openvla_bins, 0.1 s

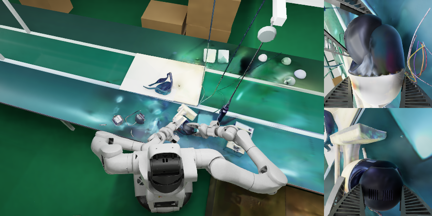R 213 158 1369, -59 3 81, 46 83 31, 76. L 122 114 1400, 48 -27 83, -56 63 53, 104. Camera 1368, -1 -49 -87

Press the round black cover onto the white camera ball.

128 128 128 128 130 129 149 128 128 128 128 128 128 215
